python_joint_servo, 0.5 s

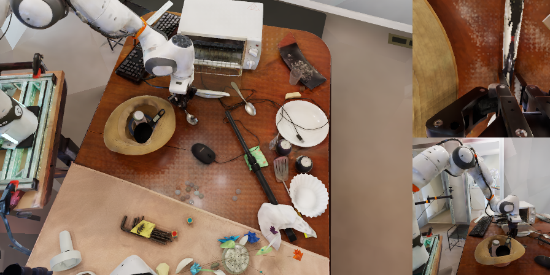R joints 29 53 -18 -98 13 145 66, 616 112 15, -6 -12 -99, 87 49 -12, 14. Camera 660 -554 1078, 4 43 -90, 100 -8 0
arm.servo_j([0.499, 0.924, -0.307, -1.718, 0.226, 2.525, 1.158])
arm.gripper.move(0.014)

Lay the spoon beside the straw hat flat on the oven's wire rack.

arm.servo_j([0.494, 0.881, -0.305, -1.759, 0.230, 2.532, 1.134])
arm.gripper.move(0.000)
